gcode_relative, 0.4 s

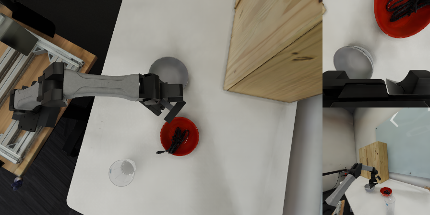R 440 163 117, 6 14 -99, -43 -89 -15, 59. Camera 527 -3 916, -4 14 -99, 97 23 0

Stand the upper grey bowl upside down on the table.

G91 G1 X0.2 Y2.4 Z-5.4 A0.1 B-0.2 C0.2 S59.6
